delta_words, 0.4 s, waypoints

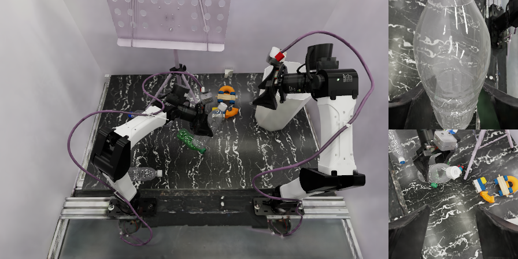R 197 541 458, -81 45 37, 40 -3 92, 64. L 50 759 452, 90 42 -11, 11 -45 -89, 53. Camera 950, -2 86 51, 100 2 0

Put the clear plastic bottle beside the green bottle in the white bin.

R left 22 down 14 near 12 tipnear 2 ccw 6 tipleft 1 open 1 L right 76 up 46 away 6 tipaway 22 cw 23 tipright 21 close 41
